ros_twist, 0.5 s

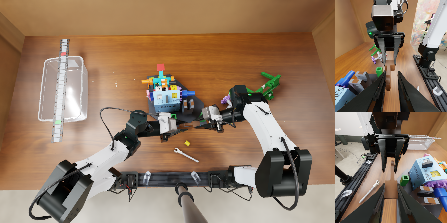R 206 -94 177, -12 89 -43, 99 13 0, 25. L 195 -40 183, 10 -98 -16, -99 -10 -2, 26. Camera 29 18 894, 30 0 -95, -1 -100 -1

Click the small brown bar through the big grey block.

right_twist: {linear: {x: -0.001, y: 0.000, z: 0.000}, angular: {x: 0.00, y: 0.00, z: 0.00}}
right_gripper: {position: 0.022}
left_twist: {linear: {x: -0.001, y: -0.001, z: 0.000}, angular: {x: -0.01, y: -0.01, z: 0.00}}
left_gripper: {position: 0.026}
